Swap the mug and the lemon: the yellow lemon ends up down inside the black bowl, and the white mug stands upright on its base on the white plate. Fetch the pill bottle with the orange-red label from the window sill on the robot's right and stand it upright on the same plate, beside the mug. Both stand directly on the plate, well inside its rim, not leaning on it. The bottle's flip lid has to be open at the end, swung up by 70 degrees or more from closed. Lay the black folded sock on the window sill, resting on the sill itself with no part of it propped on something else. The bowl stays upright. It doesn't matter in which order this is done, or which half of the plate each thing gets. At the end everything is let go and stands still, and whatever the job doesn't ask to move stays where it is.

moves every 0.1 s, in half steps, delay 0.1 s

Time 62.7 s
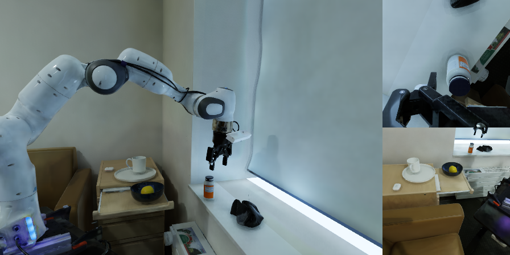C508 R529578498492599508434500425085e430480444

R488520543503448505500
R492532539504452503500
R499536534504462503500
R506540527502476500500
R511540520502484500500
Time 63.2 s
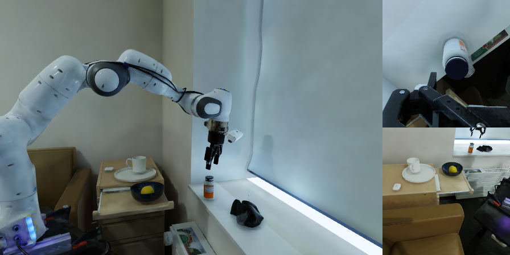C508 R524580503487599505456499410085e430481446

R516538517502490500500
R518536517504492499500
R520534517504494499500
R522532517505496497500
R521532519505496497500
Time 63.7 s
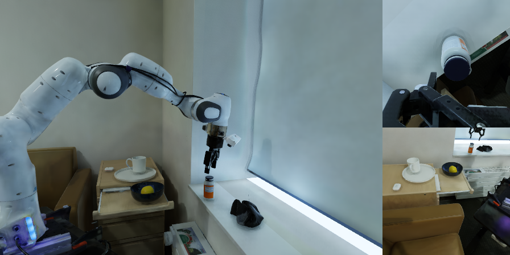C508 R522585504485599504460497409085e431483446

R523530520505496497500
R524526518505496497500
R526522518505496495500
R526518518505496495500
R526516518505498495500
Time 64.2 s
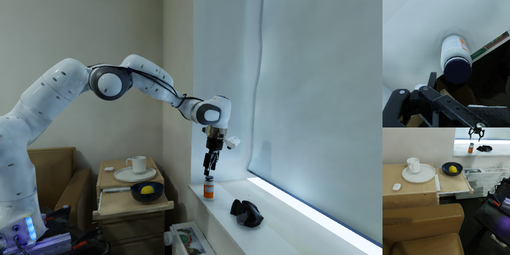C508 R522586504485599504460497408085e431484447

R526514518505498495500
R526514516505498495500
R522514513
R517512511
R511506506
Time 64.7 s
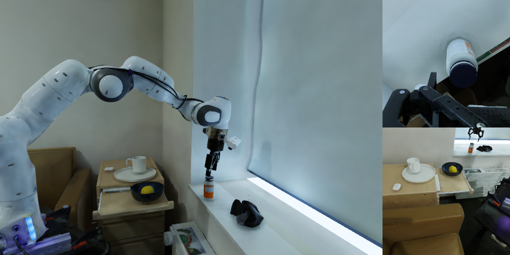C508 R524588506487599505461500408085e432485447

R506502503
R502498498
R500496498
R498496498
R496496499
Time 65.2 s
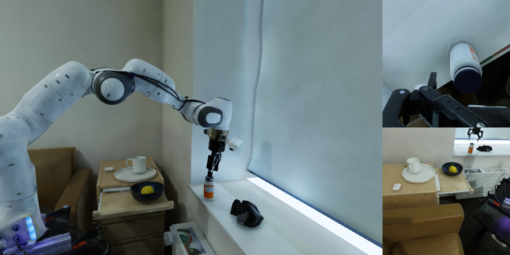C508 R526589506488599505461500408085e433487448

R494498499
R494498499
R494498499
R494498499
R494498499
R494498497
R494498497
